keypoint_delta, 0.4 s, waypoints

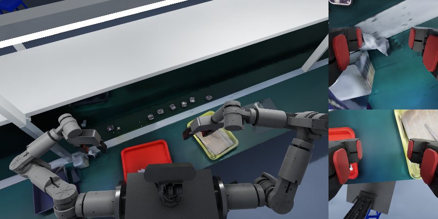R 164 1100 509, -21 96 16, 96 17 22, 106. L -489 1263 479, 0 100 3, 100 0 -5, 106. Camera 1293, -2 85 53, 100 2 0

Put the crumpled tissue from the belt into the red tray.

R500500500 L522500497493500483504499502
